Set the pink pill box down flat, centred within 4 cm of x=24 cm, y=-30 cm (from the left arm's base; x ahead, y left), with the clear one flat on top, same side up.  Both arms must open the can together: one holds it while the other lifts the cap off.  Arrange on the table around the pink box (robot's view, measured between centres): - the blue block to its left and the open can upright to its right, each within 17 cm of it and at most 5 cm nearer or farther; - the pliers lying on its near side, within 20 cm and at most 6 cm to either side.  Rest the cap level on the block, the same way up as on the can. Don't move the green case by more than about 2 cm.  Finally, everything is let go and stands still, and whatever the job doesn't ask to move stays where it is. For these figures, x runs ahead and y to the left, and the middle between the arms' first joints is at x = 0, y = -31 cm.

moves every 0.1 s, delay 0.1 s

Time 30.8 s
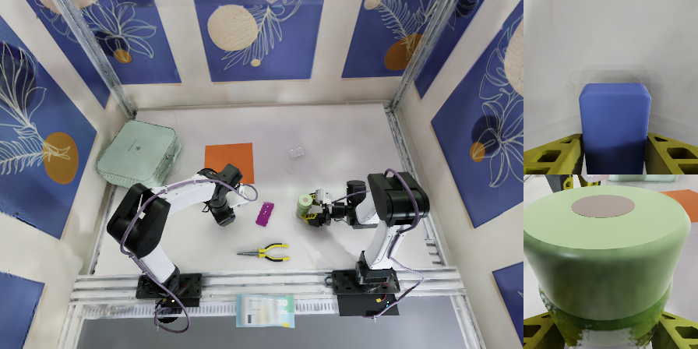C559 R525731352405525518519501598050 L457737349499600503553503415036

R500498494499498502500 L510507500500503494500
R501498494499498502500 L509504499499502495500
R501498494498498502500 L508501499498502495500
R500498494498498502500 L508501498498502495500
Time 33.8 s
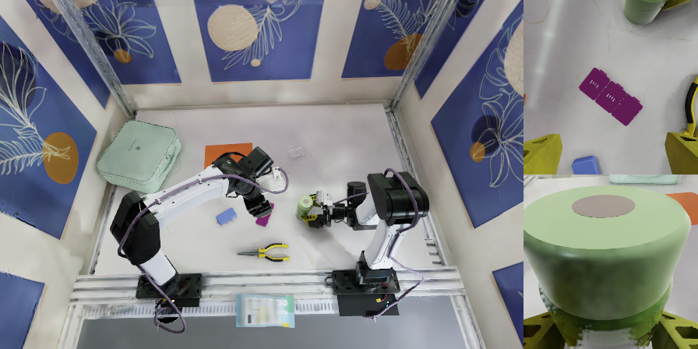C559 R525731351404523517518501598050 L495707350532594512530501405065

R500498499 L577484503504509479505
R500498499 L560494505503507481500
R500498499 L545499506503504484500
L530494506503502487500
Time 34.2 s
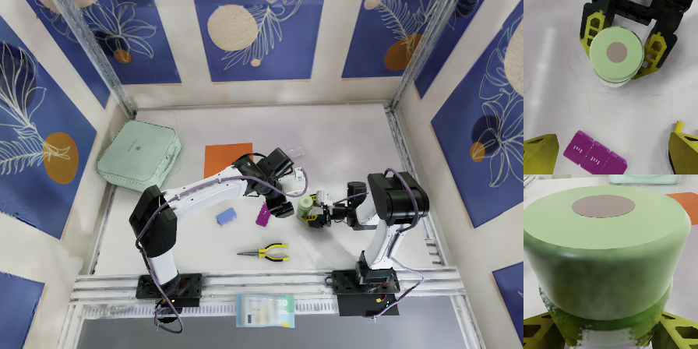C559 R525731351404523517518501598050 L513707349546588509521499402070

L521492503503501490500
L514495500501501494500
L511497499500500496500
L510498498500500496500
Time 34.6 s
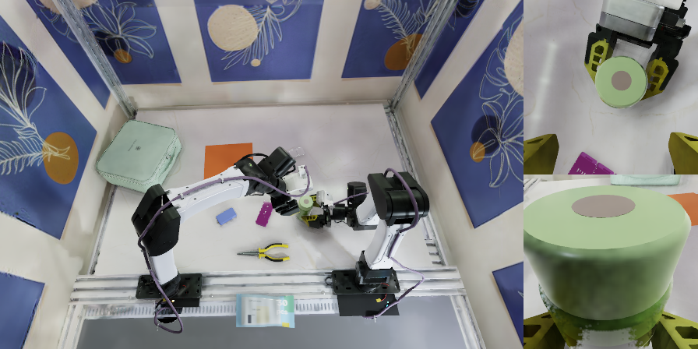C559 R525730350404523516517502598050 L517706351552585510519500402070

L509498499500500496500
L509497499500500496500
L509498498500500497500
L508498498
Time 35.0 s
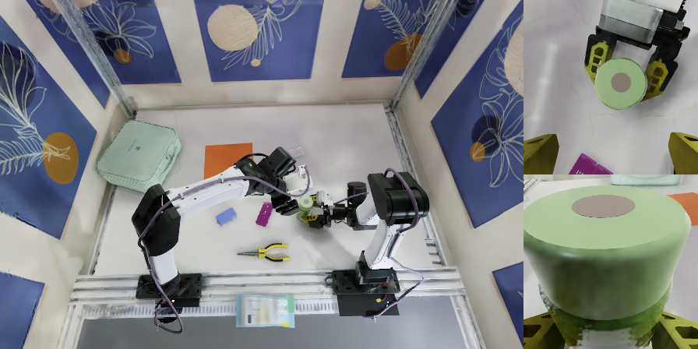C559 R525730350404523516517502598050 L517706351552585510519500402070

L508498499
L508498498
L508498499500500497500
L508498499
L508498498
L508498498
L508498498
L508498499
L508498499
L508498499
L507499499
L507499498
L507498498
L507498498
L506499499
L506499499
L511502499
L516505499
L524511500
L530513502
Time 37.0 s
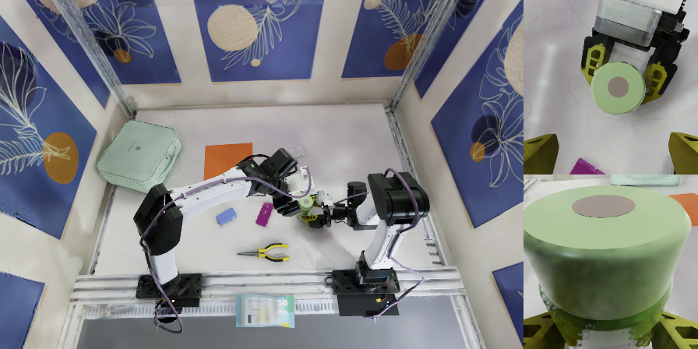C559 R525730350404523516517502598050 L519708350552585509518499402070

L530510505502498496500
L529505508503498495500
L525499509504497494500
L523498511504497495500
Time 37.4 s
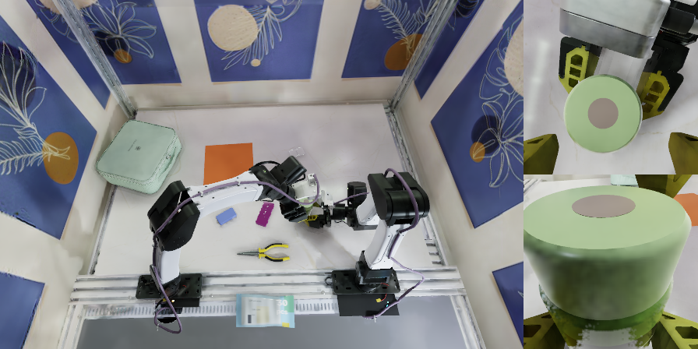C559 R525730350404523516517502598050 L524716349551586506517497402070

L518494510504497495500
L515491509504497496500
L512489508504497496500
L511489507504498496500
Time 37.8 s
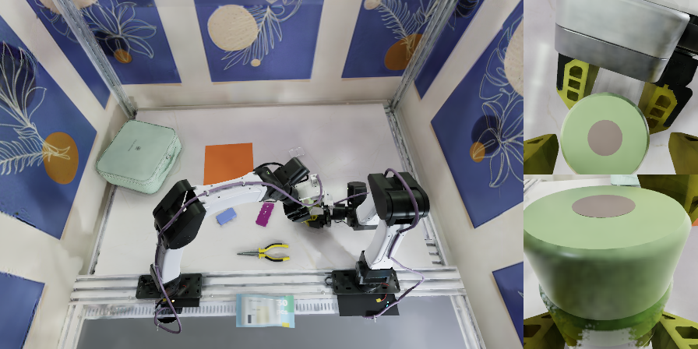C559 R525730350404523516517502598050 L526718350552585506517497402070

L510489507504498496500
L510489507504498497500
L510490507504498497500
L509490507503498497500
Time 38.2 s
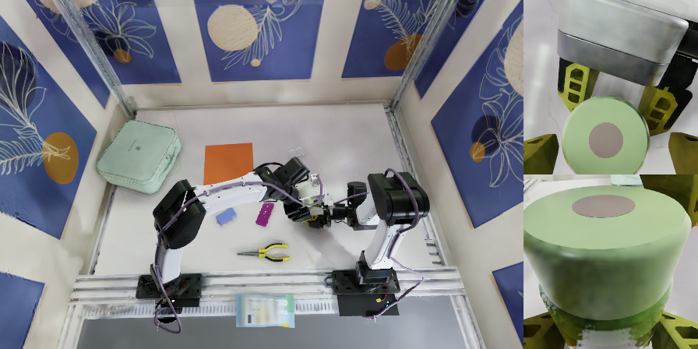C559 R525730350404523516517502598050 L527717350552585506517497402070

L509490507503498497500
L509490507504498497500
L509490507504498497500
L509490507503498497500
L509490507503498497500
L509490507503498497500
L509490507504498497500
L509490507504498497500
L508491506503498497500
L507493505503498498500
L507493505503498498500
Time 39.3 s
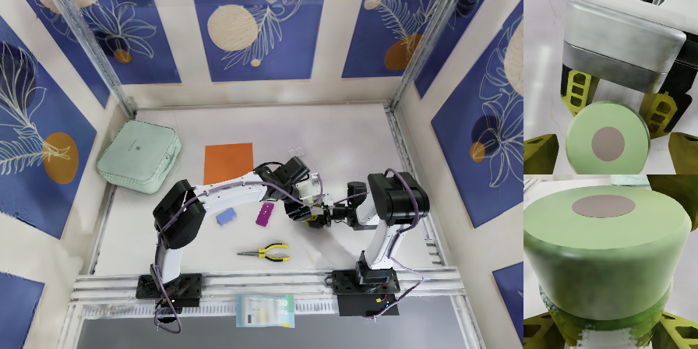C559 R525730350404523516517502598050 L527717350553585507517497402070

L507493505503498498500
L507493505503498498500
L507493505503498498500
L506494505502498498500
L503497504
L500500503
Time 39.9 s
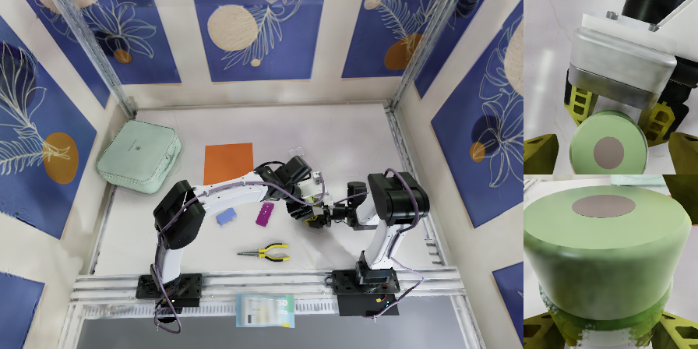C559 R525730350404523516517502598050 L529715351555583509518498402070

L499501502
L499501501
R500500500500500500490 L499501501501499501493
L499501502501499501493
L499501501500499500486
